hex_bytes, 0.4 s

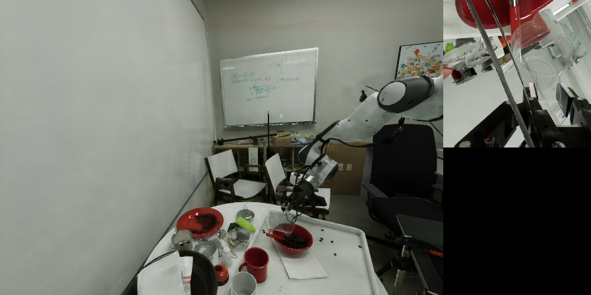R 252 469 699, -77 28 -57, 41 -46 -79, 25. Camera 647, -2 24 97, 100 7 0

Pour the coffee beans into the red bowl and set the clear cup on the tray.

8318687DD7DC7C1618FFA
